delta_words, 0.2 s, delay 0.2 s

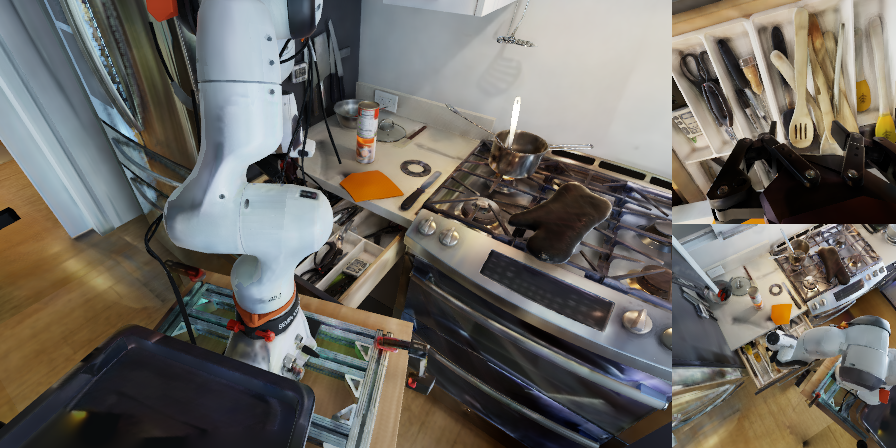R -151 690 906, 0 100 0, -62 0 78, 76. Camera 706, 0 67 75, 100 0 0

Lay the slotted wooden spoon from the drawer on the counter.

R left 68 down 50 near 50 tipaway 2 tipleft 2 close 41
